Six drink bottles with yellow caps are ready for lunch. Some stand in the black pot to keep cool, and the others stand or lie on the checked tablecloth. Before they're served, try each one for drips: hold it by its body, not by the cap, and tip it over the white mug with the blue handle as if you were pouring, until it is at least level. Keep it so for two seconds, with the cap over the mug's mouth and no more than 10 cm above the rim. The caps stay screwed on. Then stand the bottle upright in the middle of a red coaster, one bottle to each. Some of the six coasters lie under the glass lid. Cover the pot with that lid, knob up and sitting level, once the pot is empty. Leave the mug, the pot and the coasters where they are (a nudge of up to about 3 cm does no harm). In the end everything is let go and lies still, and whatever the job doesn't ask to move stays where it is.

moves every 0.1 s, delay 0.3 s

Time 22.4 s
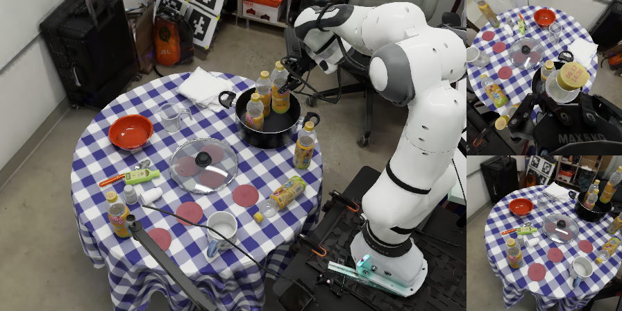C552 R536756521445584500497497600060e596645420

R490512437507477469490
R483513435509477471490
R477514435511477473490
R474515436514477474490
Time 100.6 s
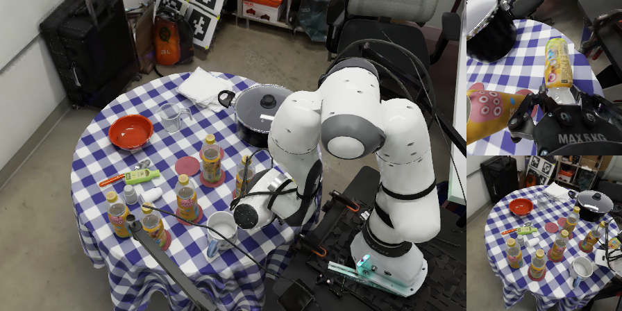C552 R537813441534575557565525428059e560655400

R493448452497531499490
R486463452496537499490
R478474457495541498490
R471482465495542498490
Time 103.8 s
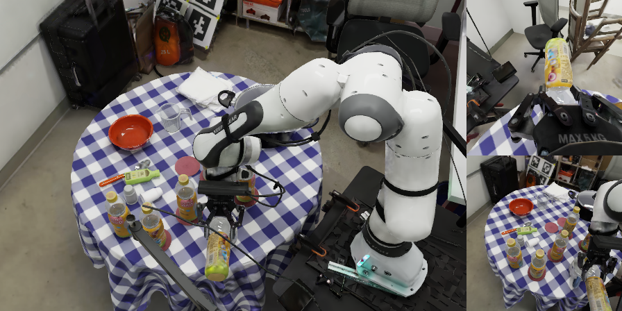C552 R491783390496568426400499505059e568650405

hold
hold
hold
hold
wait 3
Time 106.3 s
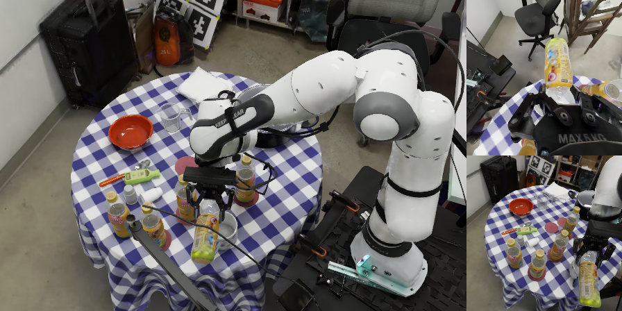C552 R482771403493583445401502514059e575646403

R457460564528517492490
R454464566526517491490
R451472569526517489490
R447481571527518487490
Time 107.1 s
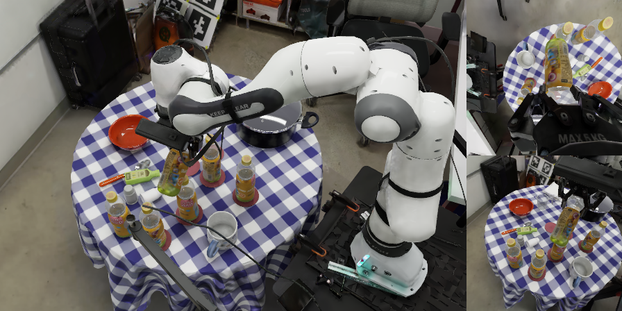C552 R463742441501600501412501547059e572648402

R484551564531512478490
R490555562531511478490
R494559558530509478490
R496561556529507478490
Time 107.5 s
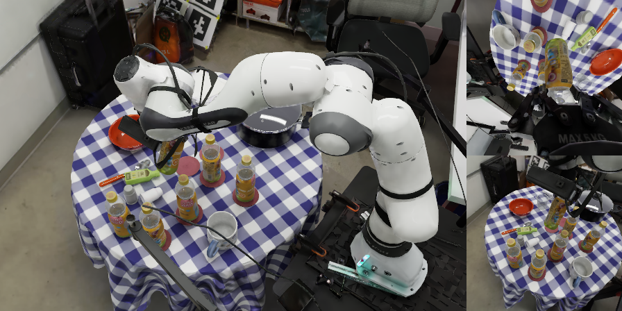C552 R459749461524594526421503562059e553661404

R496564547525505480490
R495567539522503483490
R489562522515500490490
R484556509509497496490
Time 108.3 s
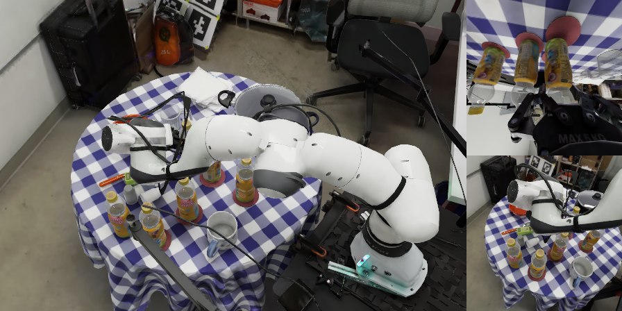C552 R466786486559563550434503575059e529702408

R486506497500496503490
R488507497500496503490
R488507497499496502490
R489507497499496502490
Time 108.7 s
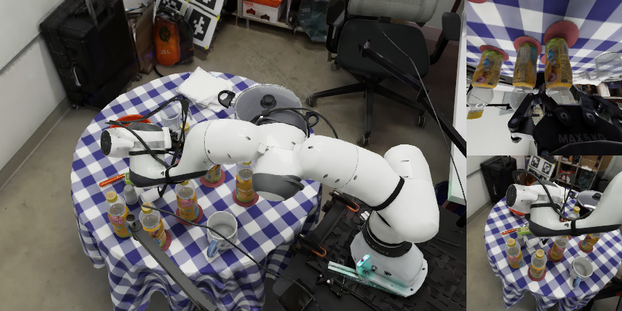C552 R464787485559562552433502574059e528705408

R491506497499497502490
R493505497
R497503499
R497503499
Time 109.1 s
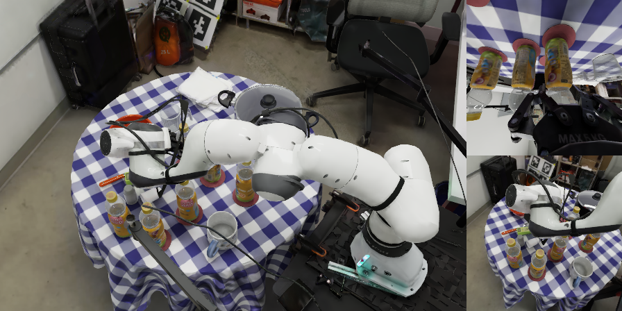C552 R462788485557564552432501573059e528705408

R497503499
R497503499
R498503499
R498503500
R498503500
R498503500
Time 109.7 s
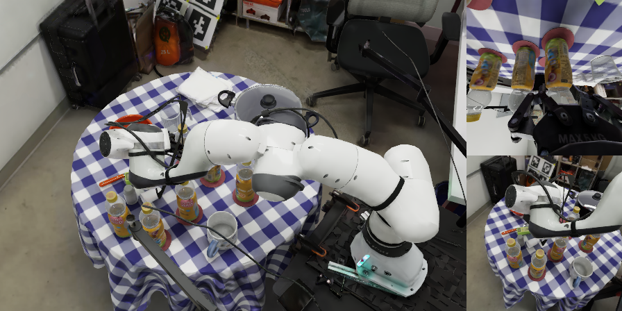C552 R462788485556564553431500573059e528705408

R498503500
R498503500
R499503500
R499503500500500500525
R499504500500500500525
R499504500500500500525
R502502500500501499519
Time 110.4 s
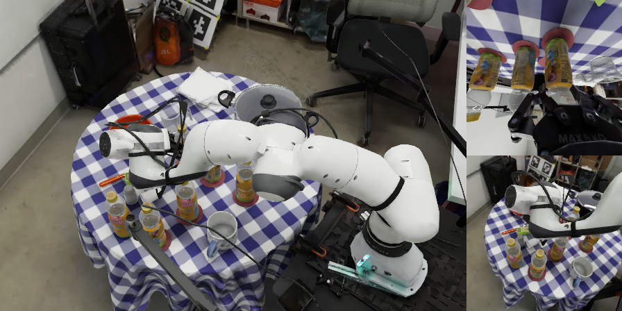C552 R461788485556564553431501572059e528705408

R493481490501501499511
R480463478500501500500
R472448464498499502500
R468442454495496504500
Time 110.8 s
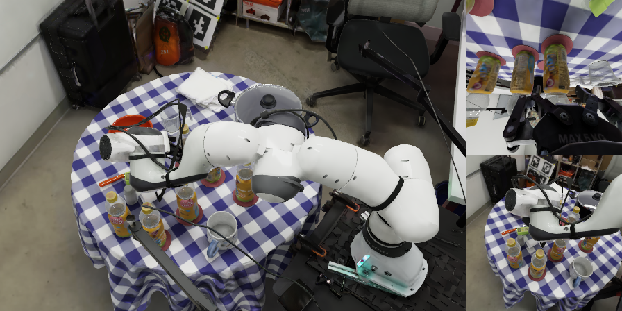C552 R460791484554565554429500571083e528706407

R480454457490493507500
R495468468489494505500
R508476474484492507500
R512482473477489511500
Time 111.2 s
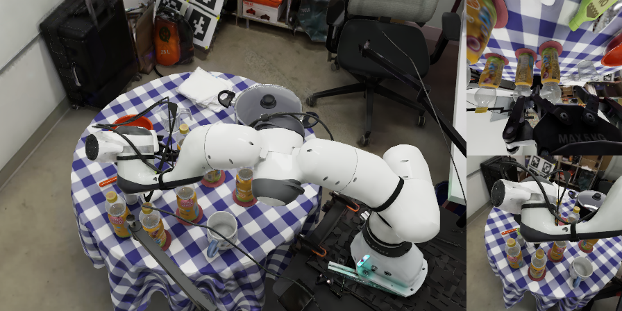C552 R449780476548568556426497567084e528705405

R512484466469485516500
R502482455460486520500
R492479448454488522500
R483480449453490522500
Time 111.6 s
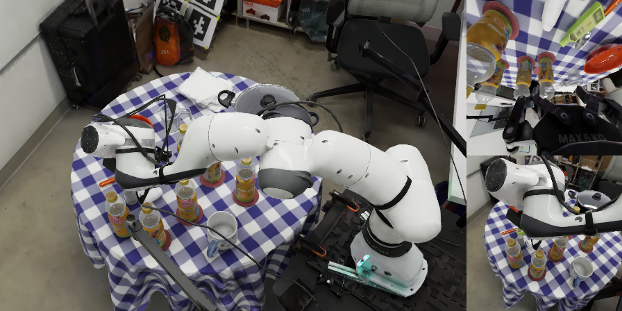C552 R442775468532580551419496558084e531692403

R476484454453490521500
R474490457454491520500
R472495458455491519500
R472496459456492518500
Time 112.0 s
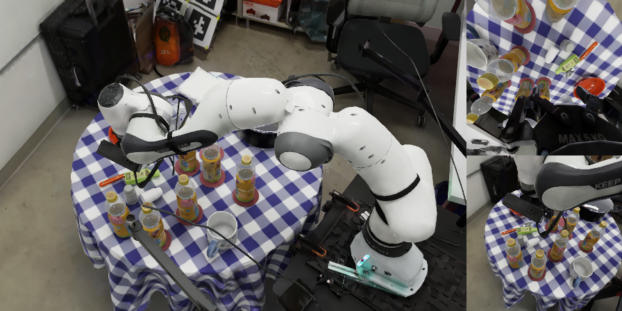C552 R433771455505599514412498548084e540677410

R470496460457492517500
R476498465463494514500
R482498470469494511500
R490498479479496506500
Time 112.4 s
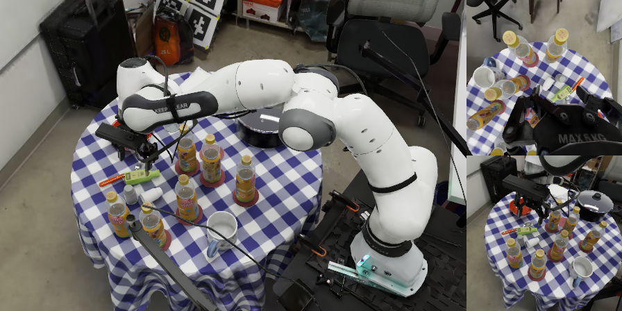C552 R424768443485594469409499541084e543678421

R496497484487496502500
R500495488493497500500
R502494489495497499500
R504494490496497499500
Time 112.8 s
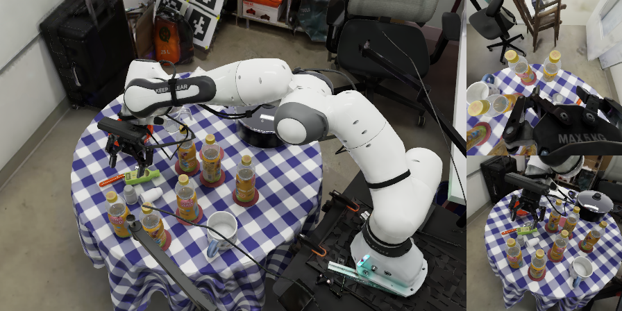C552 R418769437475580445408498538084e542686429

R506496491496498498500
R505498494497498498500
R504500496
R503501499
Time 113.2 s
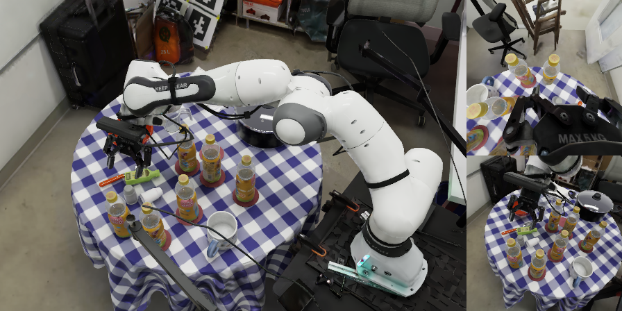C552 R418768435475577442407498537084e542687430

R501502501
R501501501
R501501502
hold
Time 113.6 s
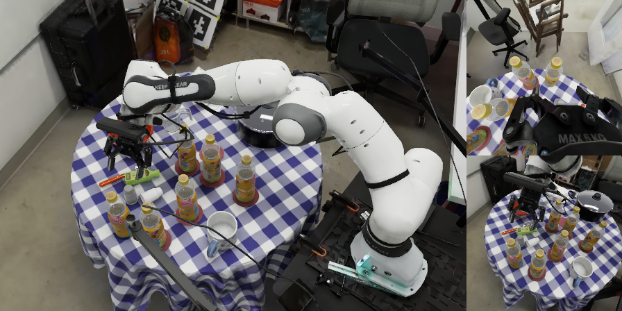C552 R419768433477576440407500536084e542688430

hold
hold
hold
hold
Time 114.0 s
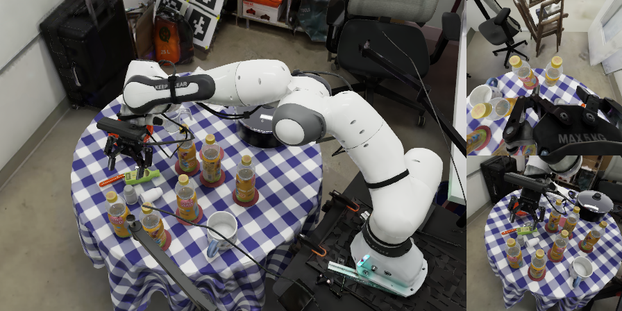C552 R419768434477576440407501536084e542688430

hold
R494517485
R489535470
R483554457
R479568450
R481562456
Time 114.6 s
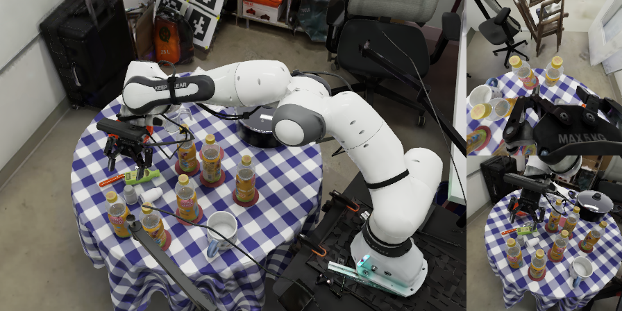C552 R418769432478576439407501536084e541689429

R485550466
R489528483
R492511496500502502500
R493500504500502502500
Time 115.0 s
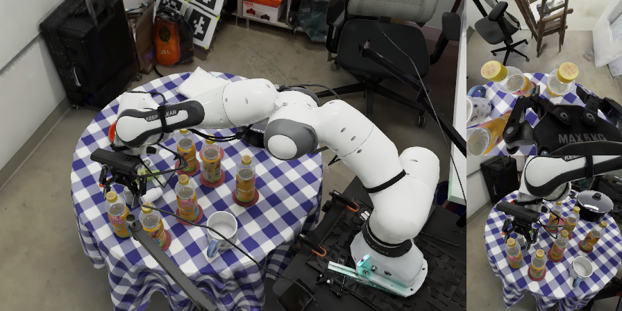C552 R414786418479577439406502534084e536695425

R494497506500502502500
R495498504
R497500503
R497502501500502501460
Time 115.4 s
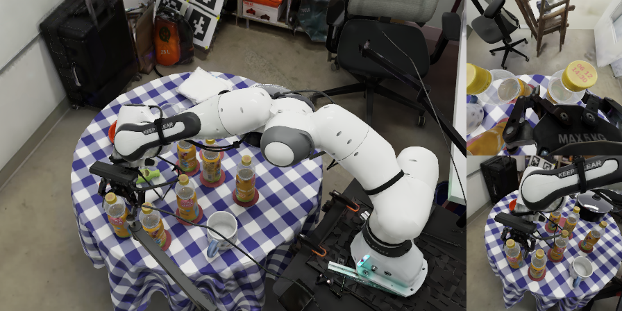C552 R413791414479577440406502534084e534699423

R498503500500502501460
R499502499499501501460
R500502498499501501460
R500501498499500500460
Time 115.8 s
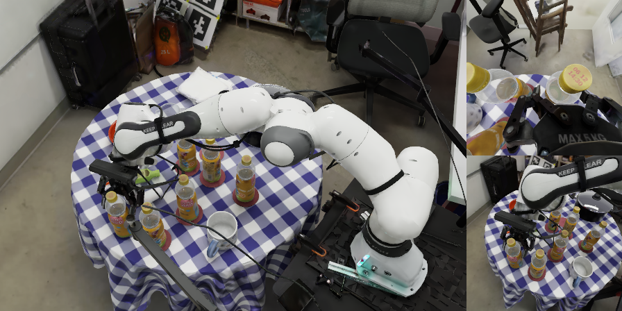C552 R412791415478577440407501535078e534699423

R500501498500500500460
R500501498500500500460
R500501498500500500460
R501501498
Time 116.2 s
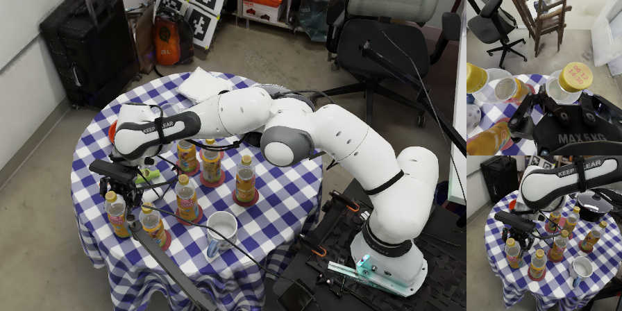C552 R411791415477577440407501536060e534699423

hold
R502501500
R502501500
R502501500
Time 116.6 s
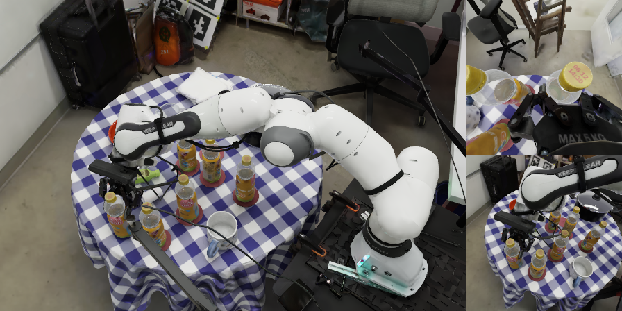C552 R411791415477576440407500536059e534699423

R502501500
R502501500
R503478501502500499490
R503455501503500499490
R508428503510503496490
R514405505516506492490
R528400507527511486490
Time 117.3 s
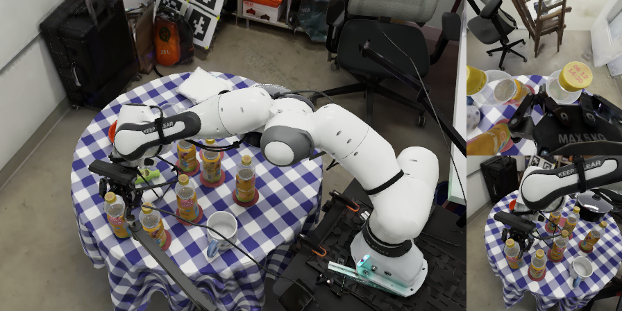C552 R411791415477576440407500536059e535697423

R540404509535515481490
R554415509536517479490
R563424509534519479490
R574433511530520479490
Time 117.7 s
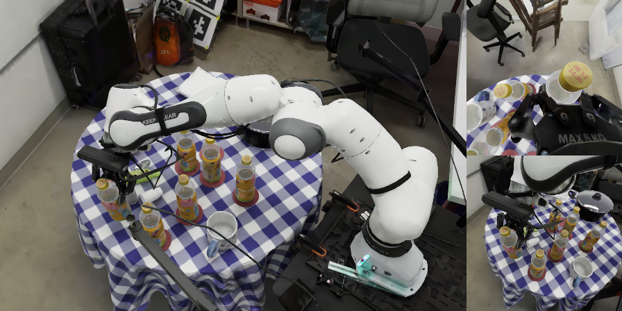C552 R411769417478587455409499541059e539684418

R582439514528521480490
R590451514525522480490
R596462512524522480490
R602485508522521481490
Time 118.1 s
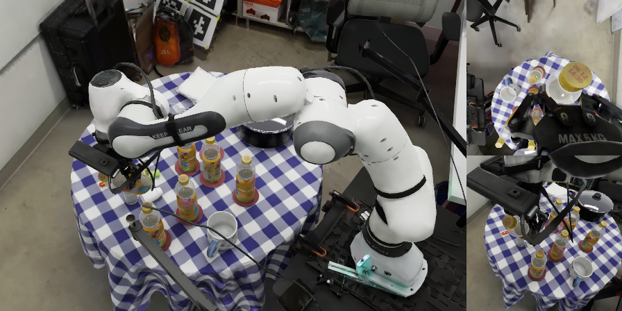C552 R426748418494599490416500554059e548666404

R605504506520520481490
R604524503518519482490
R602535502517517482490
R596542502516515482490
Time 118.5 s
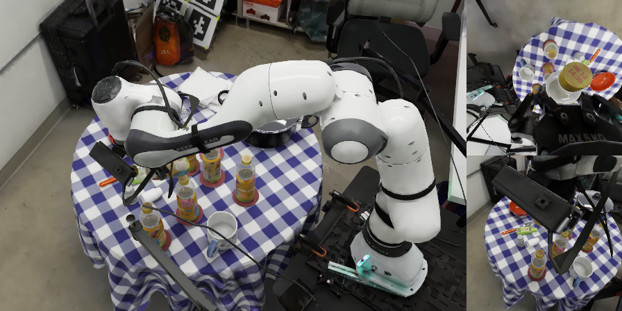C552 R451740420515598514428501569059e558656397

R592543502516513481490
R585544504517510479490
R579544506519508477490
R567546511520505476490
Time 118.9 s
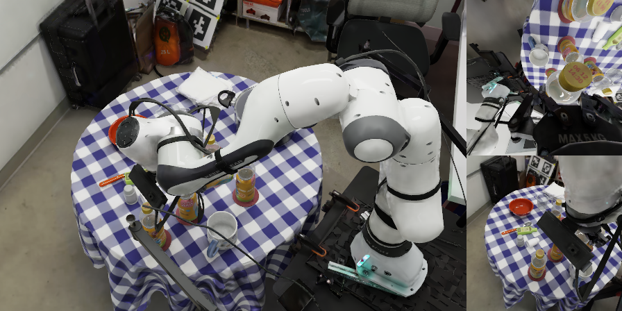C552 R479754420537589526439502579059e565651394

R556549514520503475490
R539544516518501478490
R526538518516500481490e457537477
R510520515511501488490e470528478
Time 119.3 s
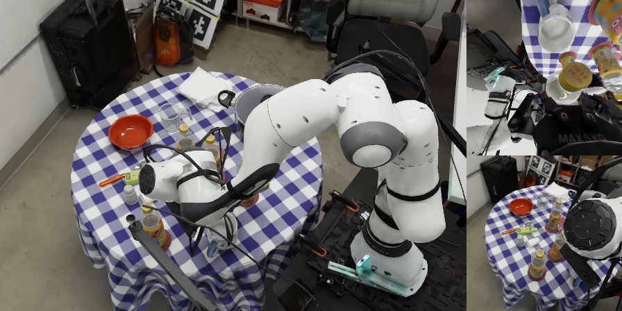C552 R503771421558573537444502583059e561653392

R499504512508501494490
R490491507505501498490
R487485505503502500490
R488484504502502501490
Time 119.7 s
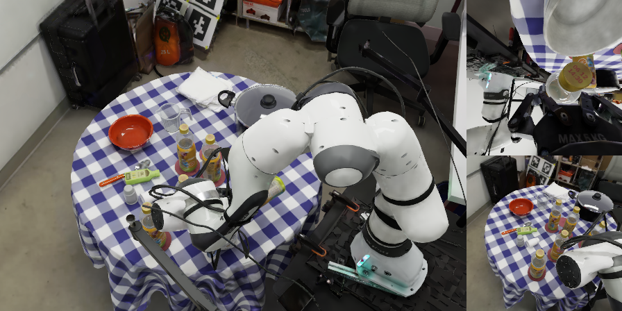C552 R515786424569556546443503582059e551662388

R490485504502502500490e501501490
R492486503502502500490e500501490
R493487501
R495490498
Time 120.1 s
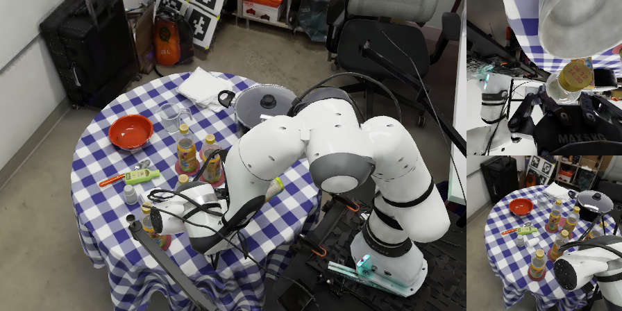C552 R514786425569554548443501582059e549664386

R496493497
R498497499
hold
R501502501
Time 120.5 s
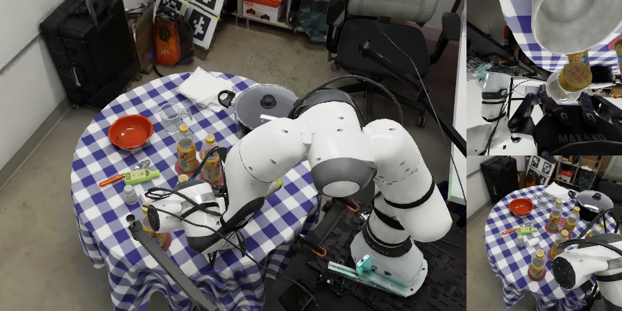C552 R512783426569554548443499582059e549664384

R501502501
R501502500
hold
hold
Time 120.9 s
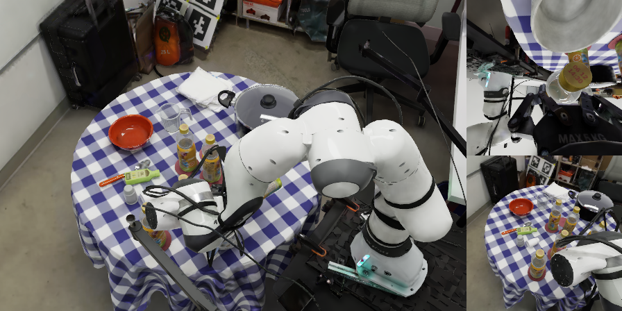C552 R512783426570554547444500583059e549664384

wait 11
R496473503496501506490
R493445506492502512490
R487417516487503519490
R487398526483503524490
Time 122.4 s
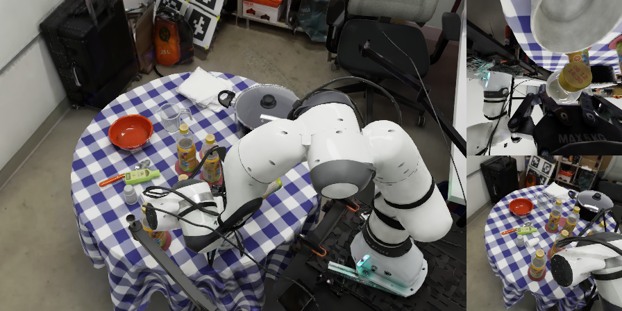C552 R512783426570553547444500583059e550663384

R487403543480502528490
R487417556478501531490
R484449568477498533490
R478476575477496534490
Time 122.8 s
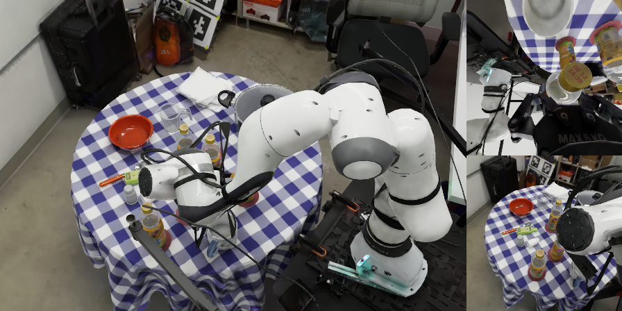C552 R504762431561569540445499584059e562653389

R475501576477495533490
R473516574478495531490
R473525569479495530490
R473529565480496529490
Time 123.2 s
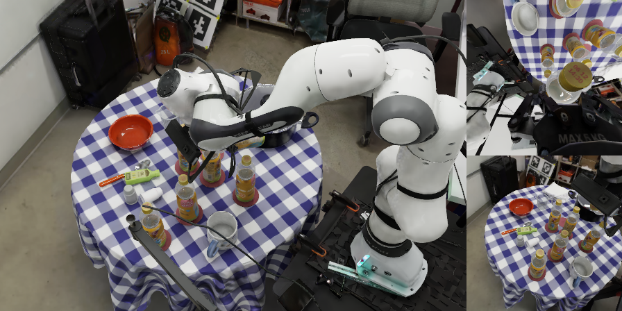C552 R497743451533592522445500583059e581644400

R475532559482496527490
R476533557483496526490
R476535552484497525490
R475538550484497524490
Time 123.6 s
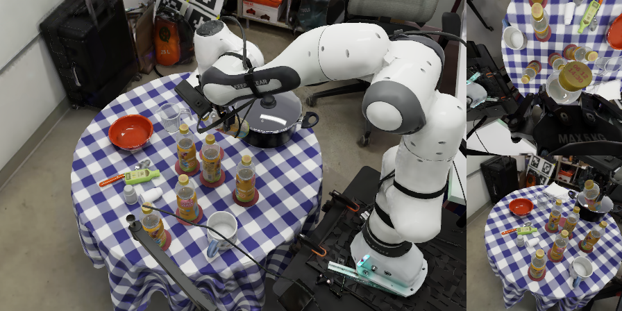C552 R490748471500600498441502581059e581645406

R474547545483497525490
R474555540481497525490
R476567534480497524490
R477575530481498522490
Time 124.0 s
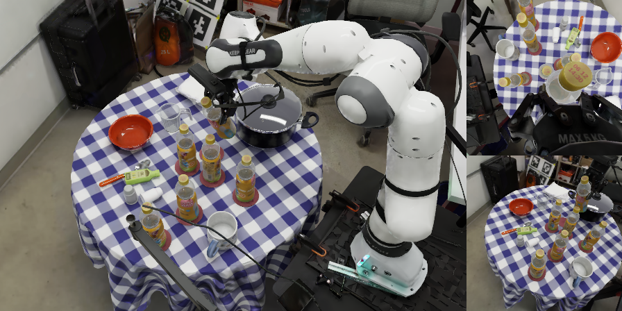C552 R485757484473594478438500578059e573650414

R482575522487499514490
R487571514492499507490
R490549506497500501490
R492526500500500498490
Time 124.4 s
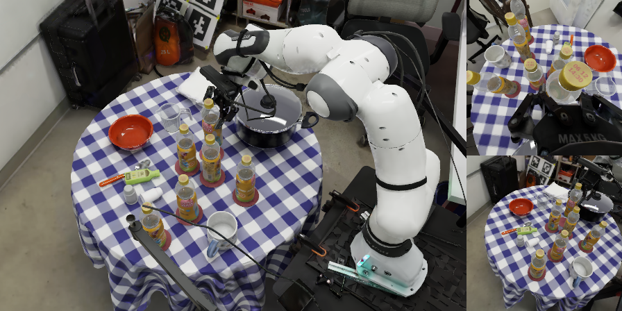C552 R480774493452578461436499577059e563662428

R494509501
R497501504
R500500505
R502502505501503498490
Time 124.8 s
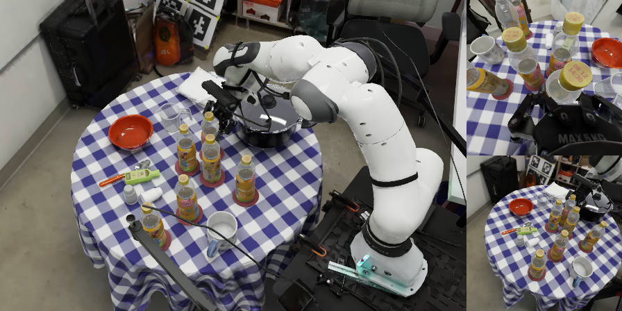C552 R478790493450575457435501576059e557672436

R503503504501503498490
R504503503500502498490
R503503500
R503503499
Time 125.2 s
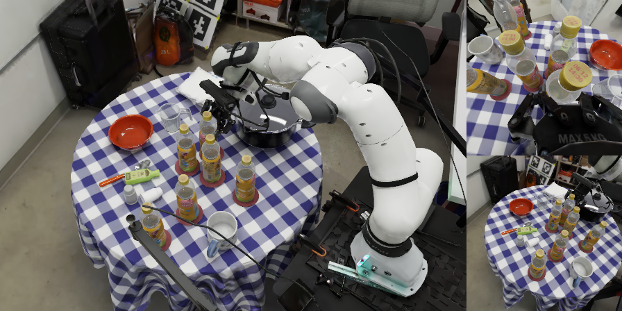C552 R476789494450575458435499576059e557672435

R503503499
R503502499
R503502499
R502501499
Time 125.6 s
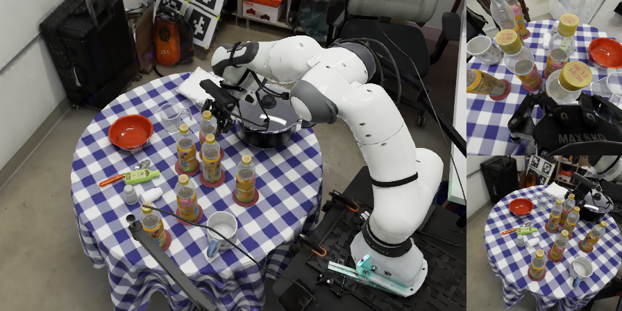C552 R477789495450576458436500577059e557672435

hold
hold
hold
hold
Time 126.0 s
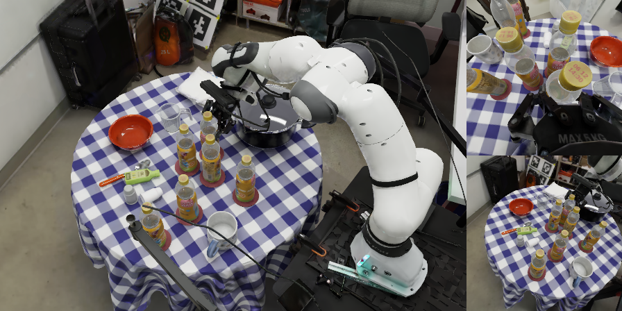C552 R477790495451576458436500577059e557672435

R500500500500500500525
R500500500500500500525
R500500500500500500525
R500500500500500500519
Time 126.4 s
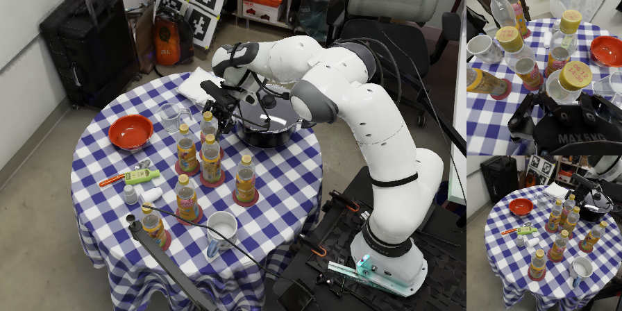C552 R477790495451576458436501577059e557672436

R512481510500500500511
R524462521
R537441531
R546425537
